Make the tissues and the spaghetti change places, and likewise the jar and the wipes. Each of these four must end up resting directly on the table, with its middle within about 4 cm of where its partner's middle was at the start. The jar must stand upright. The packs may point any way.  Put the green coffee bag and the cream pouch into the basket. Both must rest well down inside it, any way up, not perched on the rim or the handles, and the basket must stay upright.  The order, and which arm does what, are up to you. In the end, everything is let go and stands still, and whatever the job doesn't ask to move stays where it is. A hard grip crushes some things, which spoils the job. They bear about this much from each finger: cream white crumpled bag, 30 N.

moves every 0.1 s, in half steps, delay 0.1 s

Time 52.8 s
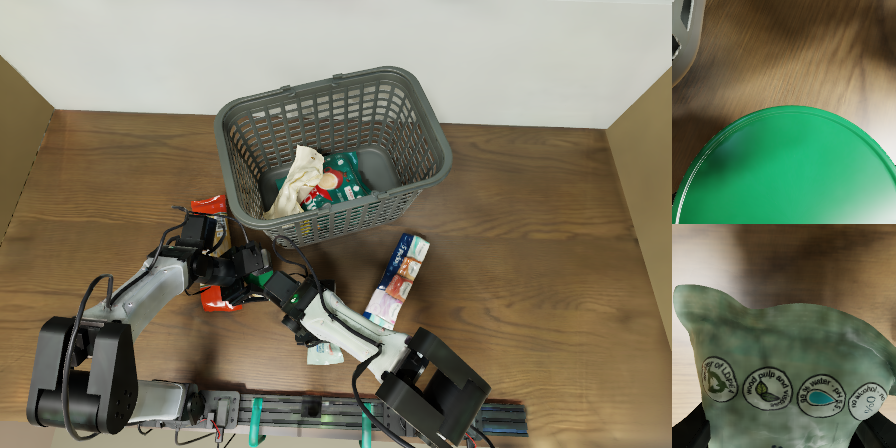C568 R499709271508599493600492502053 L462706299561578510528490404074

R550424523512504511500 L435436513520484503500
R565442514508504506500 L430446510518484503500
R575454507507504504500 L429448515518484505500
R580462504505504503500 L429450515518484505500
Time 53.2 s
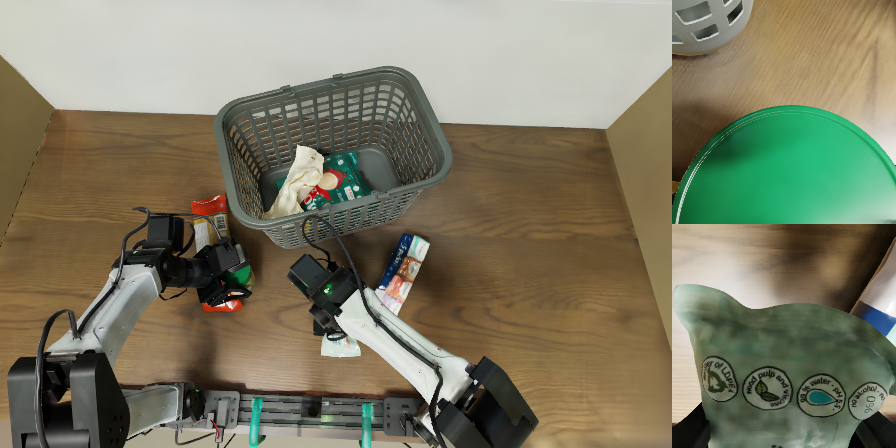C568 R510697273503600496600497496053 L450701299557580518542491409074

R582470503507504502500 L428452519518482505500
R584478502507502502500 L427452521520480505500
R585482500507500502500 L428452523519480507500
R585486500507500502500 L425452522519480507500
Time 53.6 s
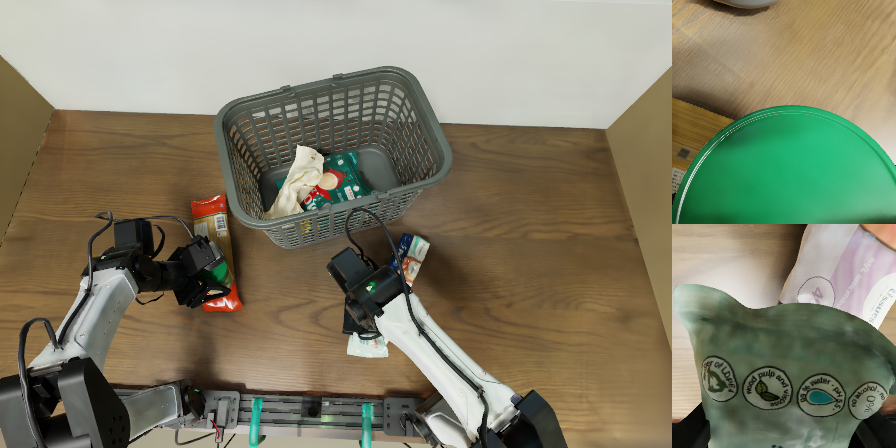C568 R524695273502600496600498490053 L438699299552581525554492416074

R587488499507500502500 L423454523519480507500
R585490500504498501500 L423456523517480508500
R585494498504498501500 L424460518516480506500
R585498498504496501500 L423464516516480506500
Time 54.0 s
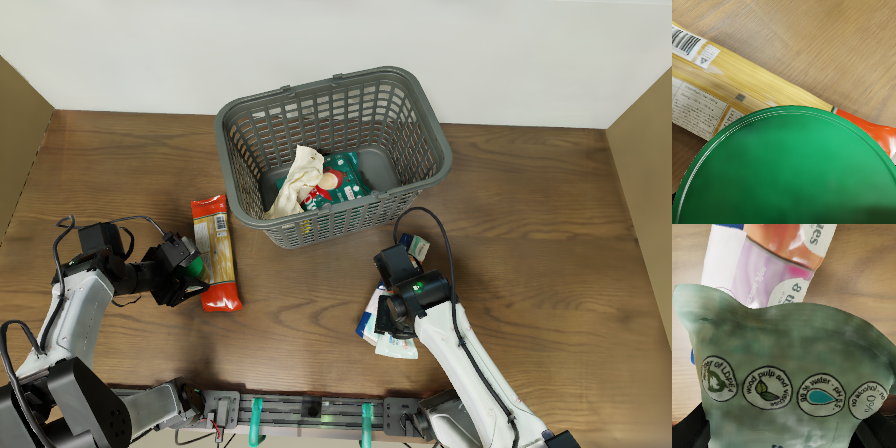C568 R539695273501600497599499485053 L425696301546582534565495425074

R584498496504496501500 L424470512514480504500
R582500497506496500500 L424474512512482505500
R583502499506494500500 L424476510514480504500
R582504497504494499500 L422476510514480504500
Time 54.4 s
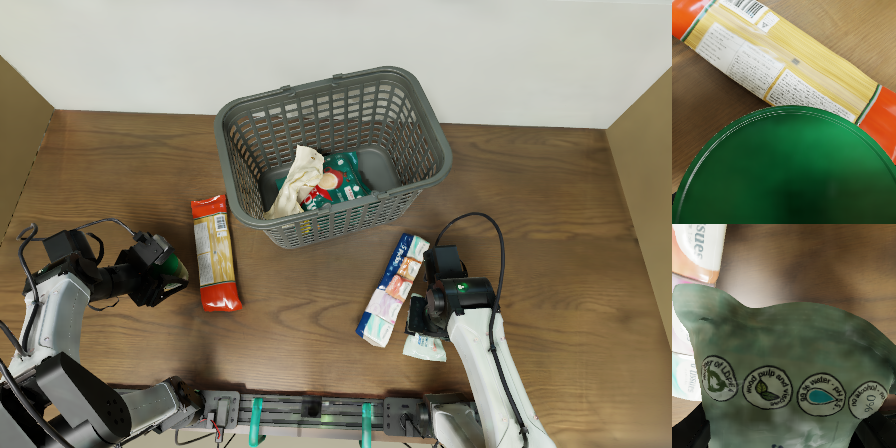C568 R554697271500600496598499480053 L413696301540582540576496435074

R582504501506494498500 L424478510513480502500
R582508503506494498500 L420478513516480504500
R584512501504494499500 L420478513516480504500
R583514499502494499500 L421476515518480503500
